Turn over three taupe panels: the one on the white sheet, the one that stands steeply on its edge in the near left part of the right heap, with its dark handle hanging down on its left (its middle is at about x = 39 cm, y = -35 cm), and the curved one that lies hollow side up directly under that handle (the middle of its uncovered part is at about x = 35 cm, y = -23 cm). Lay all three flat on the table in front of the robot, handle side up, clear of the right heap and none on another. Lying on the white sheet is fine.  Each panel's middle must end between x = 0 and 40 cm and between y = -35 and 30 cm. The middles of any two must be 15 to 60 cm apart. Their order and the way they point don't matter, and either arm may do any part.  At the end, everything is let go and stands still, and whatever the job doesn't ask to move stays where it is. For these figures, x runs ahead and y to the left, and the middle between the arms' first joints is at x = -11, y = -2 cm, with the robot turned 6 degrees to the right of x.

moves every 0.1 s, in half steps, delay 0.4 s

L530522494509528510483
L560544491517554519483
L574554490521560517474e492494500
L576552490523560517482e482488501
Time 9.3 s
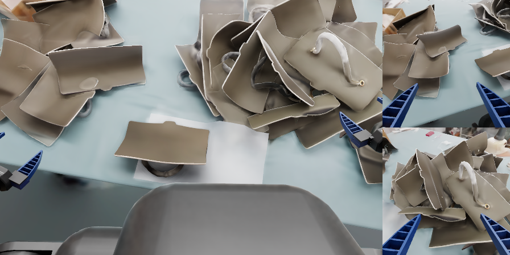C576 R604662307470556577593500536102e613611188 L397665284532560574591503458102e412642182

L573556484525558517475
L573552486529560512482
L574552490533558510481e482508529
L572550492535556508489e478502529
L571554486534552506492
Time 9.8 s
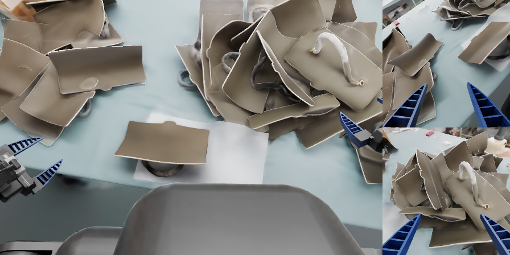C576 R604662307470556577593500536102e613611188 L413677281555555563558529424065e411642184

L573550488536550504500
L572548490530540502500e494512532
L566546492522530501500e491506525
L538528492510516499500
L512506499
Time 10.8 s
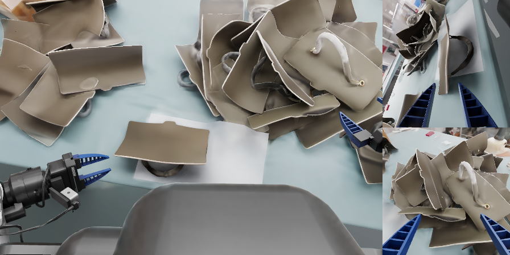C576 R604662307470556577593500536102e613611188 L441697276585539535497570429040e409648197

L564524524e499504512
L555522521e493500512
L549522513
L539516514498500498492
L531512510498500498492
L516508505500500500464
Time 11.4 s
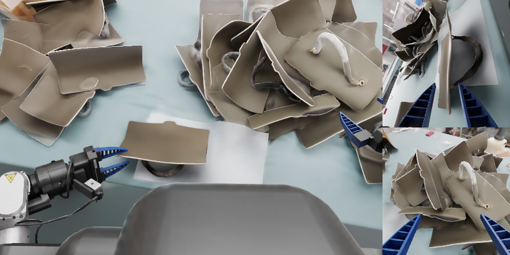C576 R604662307470556577593500536102e613611188 L453702282585539536498571429040e412651199

L506502502500500500467
L502502500500500500482e490494501
Le490494501
hold
hold
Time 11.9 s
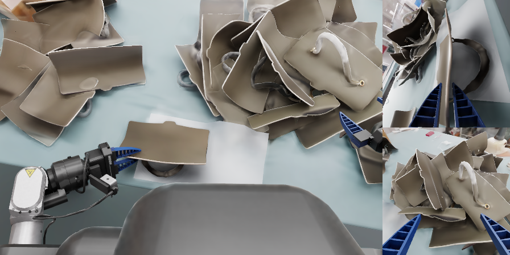C576 R604662307470556577593500536102e613611188 L462706285585539535498570429010e414653201

hold
hold
L496476500
L494450502
L486432505
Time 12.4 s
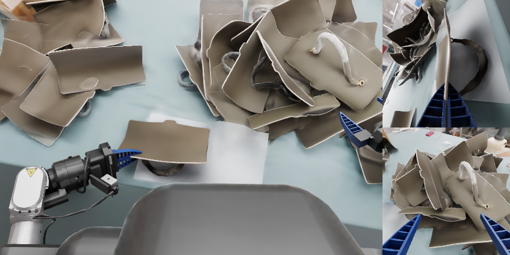C576 R604662307470556577593500536102e613611188 L462706285585538535498570429002e412652201

L482428505
L488456503
L496486502
hold
hold
hold
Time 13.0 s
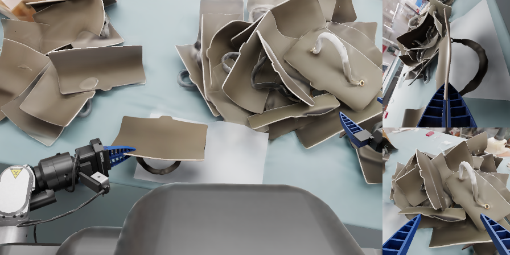C576 R604662307470556577593500536102e613611188 L460694285585539535498570429002e408648198

L484486501475486487498
L466474502452470473498
L456472501446466471498
L458474500446468469498
L458476500448470469498
L456480501446468469498
L456482501446470467498
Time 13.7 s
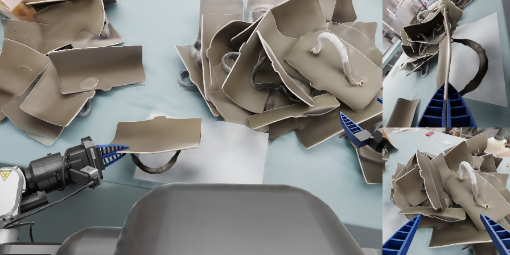C576 R604662307470556577593500536102e613611188 L455689286585536538517550415002e406646197

L458484500448470465498
L458492500448472465498
L458498500448472463498
L458508500448472461498
L460518498448474461498
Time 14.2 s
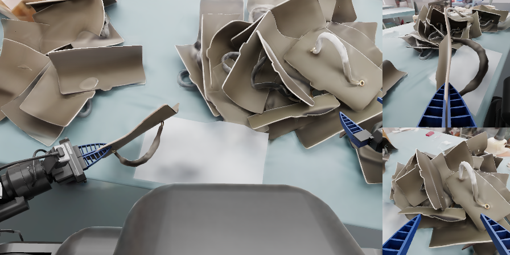C576 R604662307470556577593500536102e613611188 L445683286584531545550493413002e401640194

L460526496448476461498
L460528498448476459498
L462534500450478459498
L466536500452480459498
L474540501464484468498
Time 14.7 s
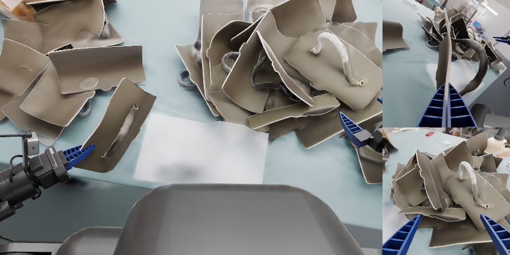C576 R604662307470556577593500536102e613611188 L433684286581525553555436446002e397637195

L480544501475490479498
L492542500487494489498
L500538502
L504522502
L502506502e494498508
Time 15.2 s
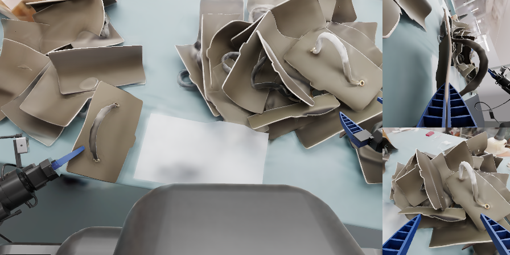C576 R604662307470556577593500536102e613611188 L424694286579521558534407487002e396639201

Le492494504
hold
hold
hold
hold
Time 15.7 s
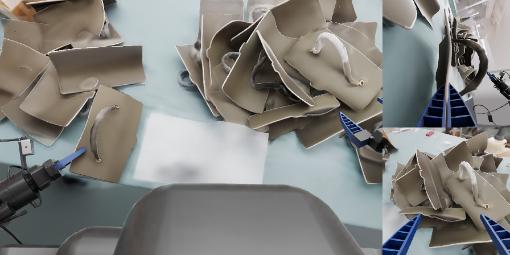C576 R604662307470556577593500536102e613611188 L424699286578520559531405491002e397642206

L494516498490500501514
L486532499482498503508
L482538499478496505513
L480536499476496507508
L480536499476496507514
L480534499476496507510
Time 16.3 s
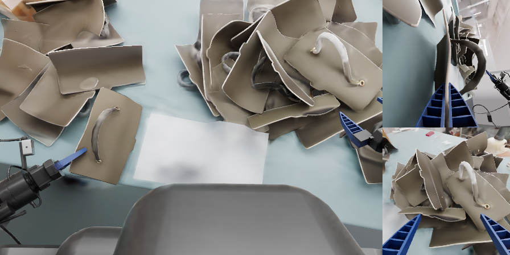C576 R604662307470556577593500536102e613611188 L423702286578523558531405496008e396641207

L482532497476494505510
L484530497478494505506
R500500500505492488484 L483526491484496505500
R500500500509482477484 L481520489488498505500
R498498500511480475476 L469512480492498502500
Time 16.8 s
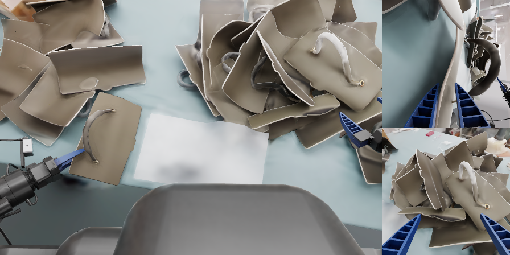C576 R604662307470556577593500536102e613611188 L418710286574538556536408516027e394639209

R500498502510480473483 L460506472
R500498502510480473476 L454488469
R500496502510480473483 L454470471
R500498500510480473476 L456444470
R498498500511478475483 L462426472
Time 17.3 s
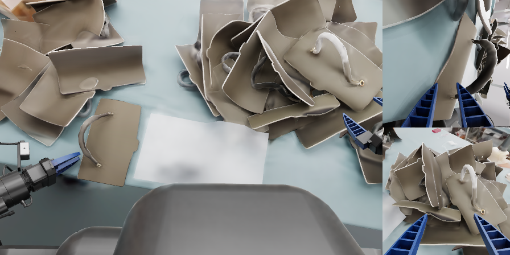C576 R604662306470556577587483547076e613612187 L411716282570548552538412529032e391636209

R498498502505488486491 L479450485
R502498504 L494488492e490480495
hold
L500502496
hold
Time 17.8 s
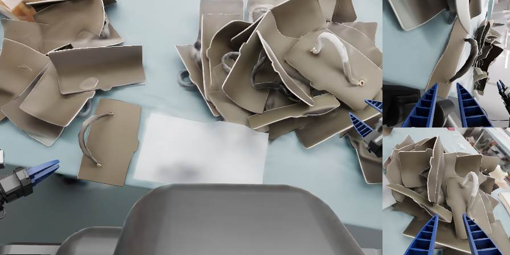C576 R603662306469557576570460559042e612614187 L402705276570548553538412529032e387629205

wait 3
R498498502502500500500e498504498
R492496508508498502500e496510498
R485494519514498501500e494516500
R482494529518500503500e492522502
R474488536524500501500e488528503
R470486542528502500500e486532505
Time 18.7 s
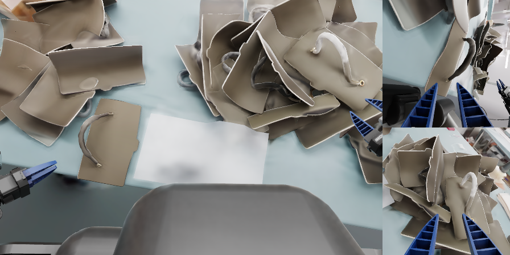C576 R604662307469557576569458559041e612614188 L401704275570548553538412529032e386627204

R468484544532504500500e484536507
R469482546534506502500e480542509
R471484546534510500500e477546511
R479488545532516498500e475548515
R478494541528520498500e473548518
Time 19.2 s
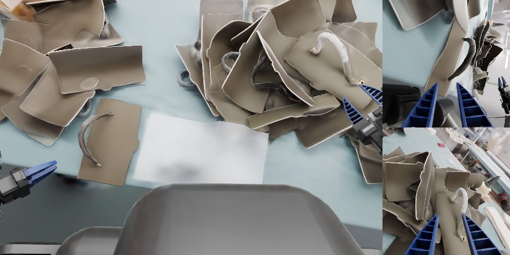C576 R598658316470538588569445547041e609621188 L401704275570548553538412529032e386627204

R480500537524522497500e469548520
R478508531518524497500e467548522
R478518527512528497500e467544524
R471530522506528494500e465544526
R467540514498526494500e461544526
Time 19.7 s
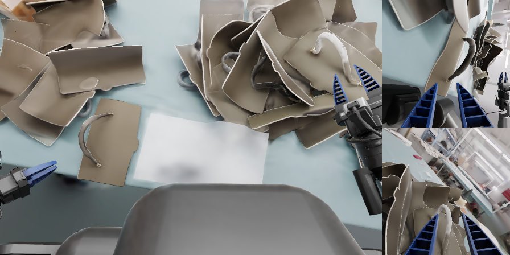C576 R594654327482513597570432522041e604631191 L401704275570548553538412529032e386627204

R460548508492522494500e461540526
R452554503486520493500e462536528
R446558497482518493500e462534528
R437558492480512493500e464530528
R435556488476508493500e465526526
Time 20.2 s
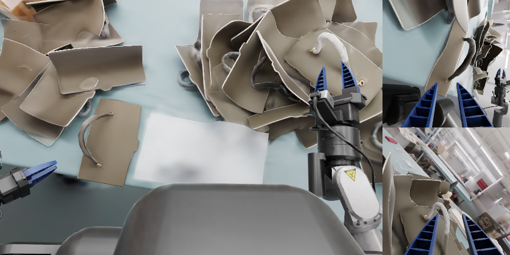C576 R590659333508504600567425498041e595643197 L401704275570548553538412529032e386627204

R437552486476506493500e467522524
R439544485478502493500e471518522
R443540483480500493500e475514517
R453530485484498495500e481512515
R461522488488498497500e485508511
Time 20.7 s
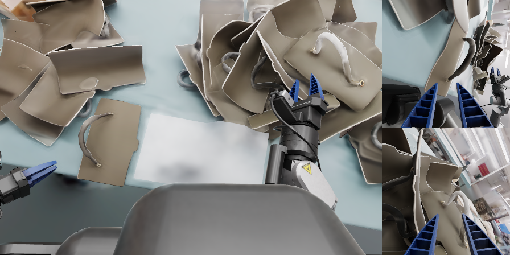C576 R578674331525520595559419502041e586651204 L401704275570548553538412529032e386627204

R478512493494498498500e490506507
R488504499e496502502
R496502500
R496502500
hold
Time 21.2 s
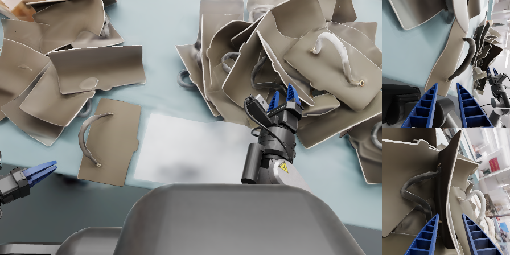C576 R566683327527534590554417515041e580654208 L401704275570548553538412529032e386627204

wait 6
R510514527
R519526555498500500500
R526524561
R523516555
R518514539500500498492
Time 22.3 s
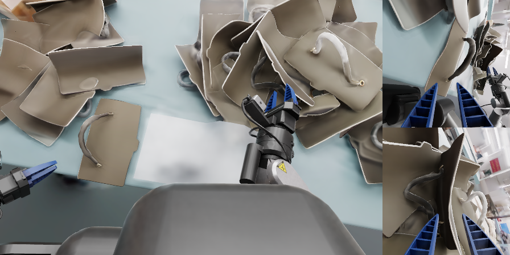C576 R565684328526535590554417517041e580654209 L401704275570548553538412529032e386627204

R514508531500500498492
R509504518500500500463
R506500508500502500466
R504500502500502500482
R500506498500500500492
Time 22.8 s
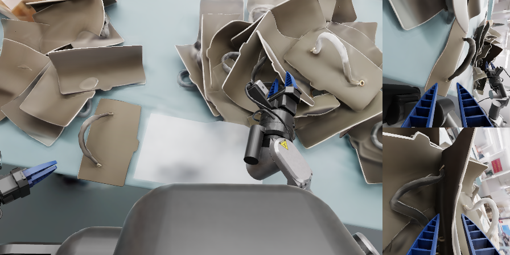C576 R569690340526536590553417518035e580655219 L401704275570548553538412529032e386627204

R500506498500500500492
R500506496498500500493
R500506496
R500506496
R500506498
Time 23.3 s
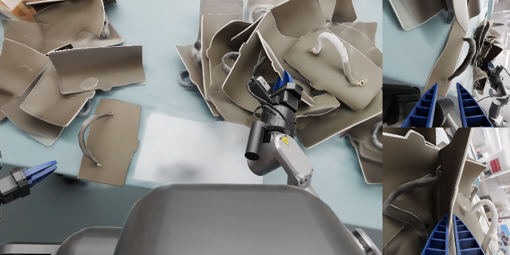C576 R570689343527535590553417517008e580655221 L401704275570548553538412529032e386627204

R500506498
R496486494
R492466492
R488442493
R488428493
R484416493
R482406495
